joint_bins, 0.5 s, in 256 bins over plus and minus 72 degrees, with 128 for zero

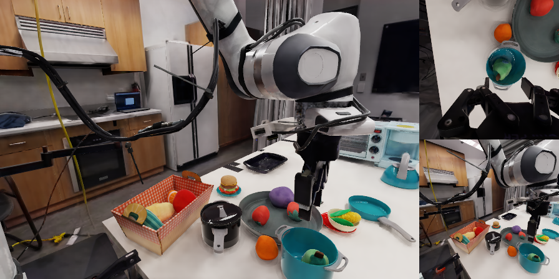R joints -14 11 -3 -131 1 141 63, 502 -155 180, -2 0 -100, 99 17 -2, 63. Camera 117 -318 433, 60 75 -26, 78 -63 -3

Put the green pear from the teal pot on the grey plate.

128 132 128 128 129 133 137 180
